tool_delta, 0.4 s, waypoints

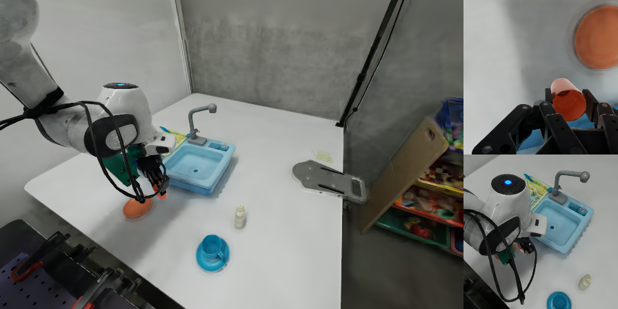R -250 468 392, -2 100 -2, -78 -1 62, 41. Camera 564, 0 63 78, 100 0 0

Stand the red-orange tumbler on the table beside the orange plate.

R497501536501498504459
